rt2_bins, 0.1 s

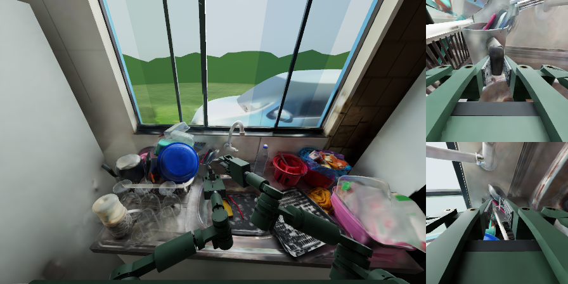R 658 -48 169, 85 39 -36, -33 -15 -93, 24. L 668 16 69, 93 11 -34, 12 -99 0, 23. Base. Camera 104 0 631, 85 0 -53, 0 -100 0

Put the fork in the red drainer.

0 127 130 126 131 129 128 185 128 128 128 128 128 128 199 128 128 128
